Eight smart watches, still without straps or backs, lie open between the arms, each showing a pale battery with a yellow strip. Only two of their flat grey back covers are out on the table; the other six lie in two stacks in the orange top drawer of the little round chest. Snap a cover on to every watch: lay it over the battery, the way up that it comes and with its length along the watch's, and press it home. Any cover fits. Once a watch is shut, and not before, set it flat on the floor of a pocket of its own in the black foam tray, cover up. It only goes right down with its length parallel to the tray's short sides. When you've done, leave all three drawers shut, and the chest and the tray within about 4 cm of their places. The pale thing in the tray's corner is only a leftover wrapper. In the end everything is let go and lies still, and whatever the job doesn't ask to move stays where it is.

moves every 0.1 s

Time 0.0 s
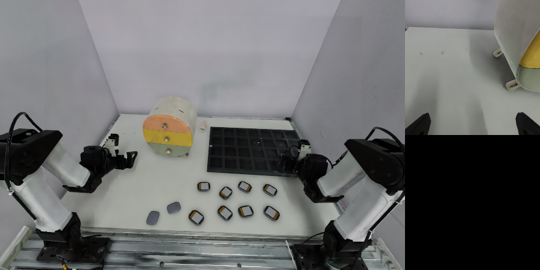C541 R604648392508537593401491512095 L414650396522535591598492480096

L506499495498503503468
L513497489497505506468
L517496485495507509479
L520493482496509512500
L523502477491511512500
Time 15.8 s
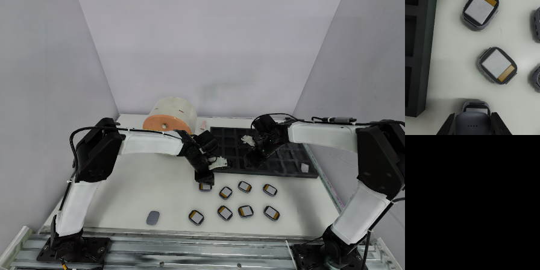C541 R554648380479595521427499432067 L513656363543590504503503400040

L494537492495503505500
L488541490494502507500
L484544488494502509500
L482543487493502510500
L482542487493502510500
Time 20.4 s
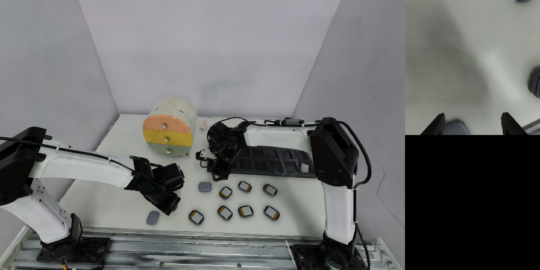C541 R515652367479598506475501403067 L469658337512596524585503447064

R467507478497479494500 L467492488502466498500
R470511480497481494500 L467496488502468499500
R476514481497483493500 L470500490502470499500
R484515484497486493500 L475502493502475500500
R495517489497491494500 L484507498503482499500
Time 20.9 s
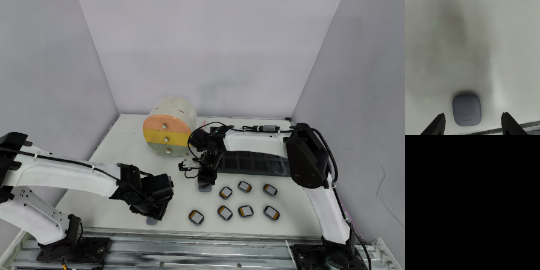C541 R501656361482598502496501400067 L458659330504597525597503475064

R503517493498495496500 L492509502503488499500
R507516495498498497500 L497510504504493498500
R507516496498499497500 L501509506504495497500
R506516497 L504509507504497497500
R505516498 L504509507504497498500
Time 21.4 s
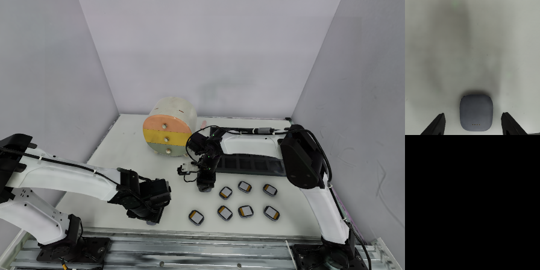C541 R501659360483599500498500400067 L455663329501597525598504481064

R506516498 L505508507504498498500
R506516497 L504508506504498498500
R506515497 L504507506504498498500
R506513497 L503504507504498498500
R506510498 L504501507504498498500
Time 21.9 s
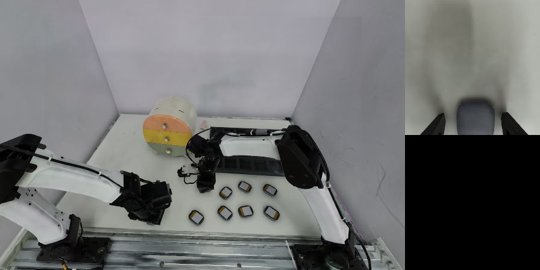C541 R501662360483599500498500400067 L455666329501597525598504482064

R506509498 L503500507504498498500
R506508497 L503500506504498499500
R506508497 L502500506504498499500
R505505498 L502499506504498499500
R503502500 L501499505503498499500
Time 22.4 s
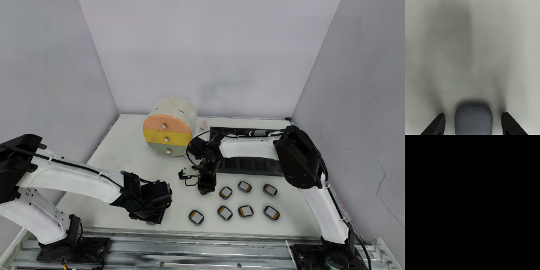C541 R502664359485599499499499400067 L456666330502596527598503483064

L501500503
hold
hold
hold
hold
hold
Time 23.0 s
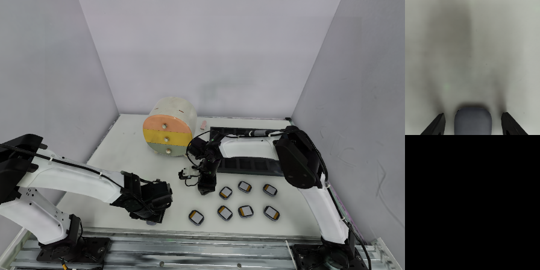C541 R502664359485599499499499400067 L456666331502596529599503484064

R500499500500500500469 L500500499500501500472
R500499500500500500469 L500500499500501500472
R500499500500500500480 L500500500500501500481
R500499499500500500493 L499499500
R500499499500500500493
R500500499500500500493
R500499500500500500504 L499499500500500500506
R500498500 L499498500
R500492500500500500490 L499493500
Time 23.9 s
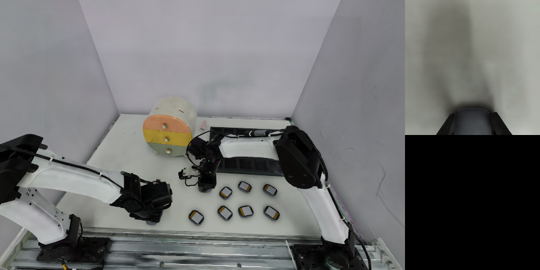C541 R502664360485599499499499400043 L456666331502596529599502484040

R500485500 L500488499
R509475506500508500504 L511476503501503500500
R516465513500515501500 L522466508501506499500
R521461520501522502500 L537463514502509499500
R526458526502526503500 L544465516502512498500
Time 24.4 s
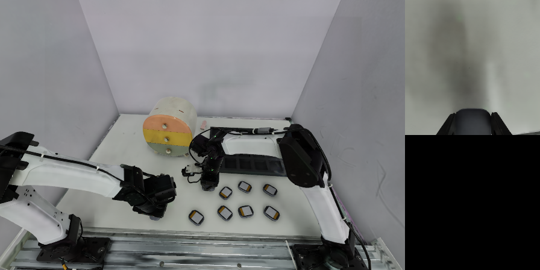C541 R506662360488599497492496400042 L460659332504595529598502481040

R521465522503522503500 L532479511501510501500
R524473520503522501500 L530488510501510502500
R527480519502523500500 L533491511501511502500
R524484516502520500500 L532491511501509501500
R528482522503522501500 L539492514501509499500
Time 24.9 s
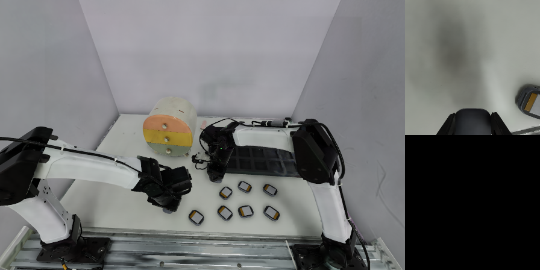C541 R515656368487599500466496406042 L474655337507595530595503468040

R530481525504524501500 L542493514501510498500
R524482522504520501500 L537495512501508498500
R526483526505522501500 L540496514501509498500
R529485528505523501500 L543496515501509497500
R525486523505520501500 L540495513501508497500
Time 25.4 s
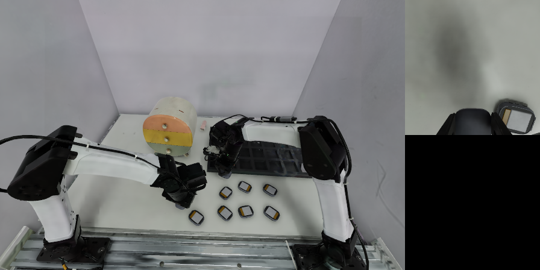C541 R526656375489599502445496416042 L486655341509595531591505459040

R528486528505522502500 L542495514501508497500
R529486531506523502500 L543495515500509497500
R523486527506519502500 L539494513500508497500
R527485530507521502500 L541494514500509497500
R529485530507523501500 L540493514500509498500
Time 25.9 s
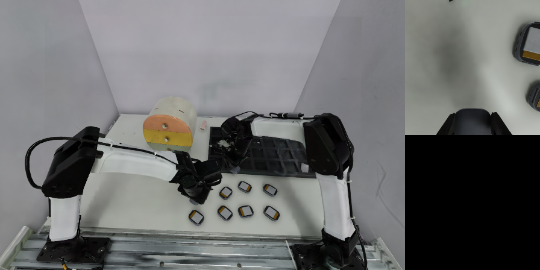C541 R535656382491599504430496429042 L498655345512594532588505452040

R523485525507519501500 L536493513499508497500
R528484529507522501500 L539492514499508497500
R530484530507523501500 L537492514499509498500
R524483526506520501500 L534491513499507498500
R528482529506522501500 L537491513499508498500
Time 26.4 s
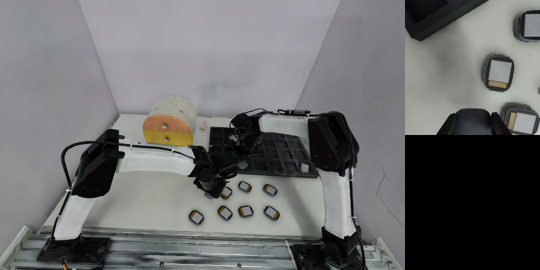C541 R547656390493600506414497449042 L513653351518593532582504443040

R529482531507523500500 L536490513499509499500
R523481528507519500500 L532491512499508499500
R529482531506522499500 L534496513499508499500
R533483531505524499500 L533501513498509500500
R526486525504520499500 L528501511498507499500
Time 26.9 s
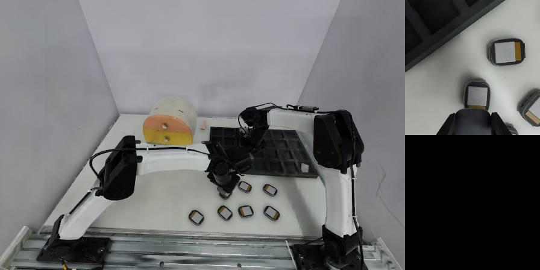C541 R556652399493599512405497470042 L527652356522592532577504436040

R531491525502522498500 L515507506498505499500
R531496523501521497500 L501510501497503501500
R528496521501519497500 L501508501498502499500
R528498520501519497500 L502506502
R526499518501517497500 L503505502
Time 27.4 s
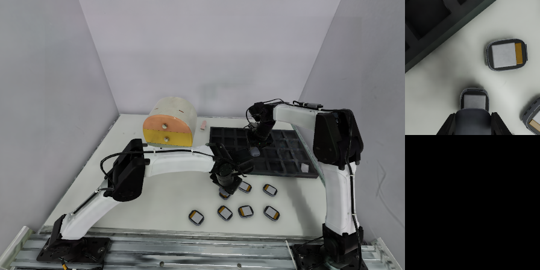C541 R566652406496599513401497490042 L527656356520593530575505434040

R522500517502515498500 L506499503498501497500
R520501515502514498500 L507497503498501496500
R518499514502512498500 L507497503498500496500
R514498513502510497500 L507497503499500496500
R511500512503507497500 L506497504499500497500
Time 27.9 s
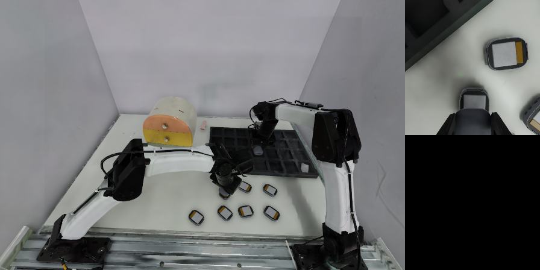C541 R570653409497599512400497501042 L527656356520594529575504434040

R509502508502506497500 L506497503500500497500
R508504507502505497500 L505497502
R507507507502504497500 L505498501
R507507507502504497500 L504498500
R507505507503504498500 L502499500
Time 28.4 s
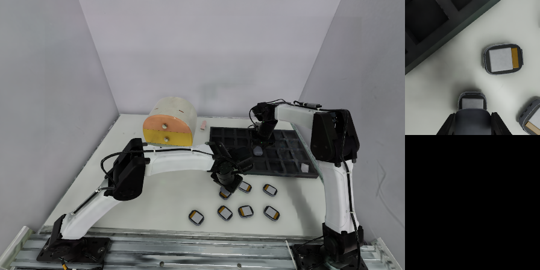C541 R571655409498599512400498503042 L529655357523593529575502434040

R507503506503504498500
R507502506503504498500 L499502499
R507499507503504498500 L499502499
R507498508503503498500 L499502499
R506499507503503498500 L499502499
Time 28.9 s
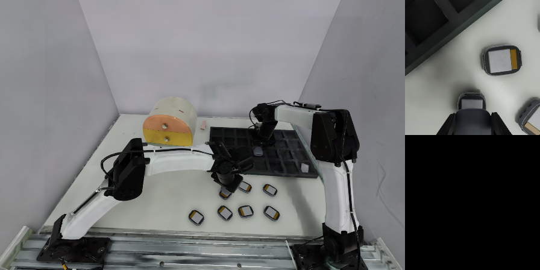C541 R572655410499599513400498504042 L529655357523593529575502434040

R505499505502502498500 L499502499
R502499504 L499502499
L499502499
L499502499
hold
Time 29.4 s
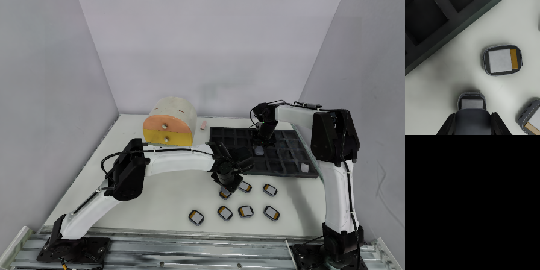C541 R573655410501599514400500506042 L529655357523593529575502434040

hold
R499499501
R499498501
hold
hold
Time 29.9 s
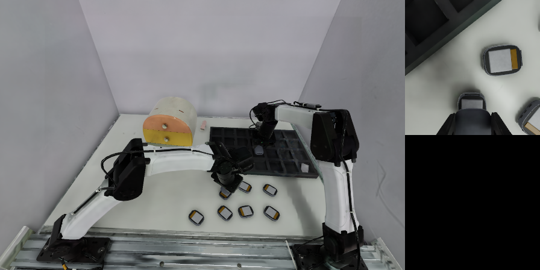C541 R573655411501599515400500506042 L529655357523593529575502434040

hold
R500500498
R500500498
R500501498
R500501498
R500501498
R500500498
R500501498
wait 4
R502503500 L501506501500502500500
R504506501 L503512502500504500500
R504509501 L503515502500504500500
R503512501 L504515502500504499500
R502514501 L504511501499502498500
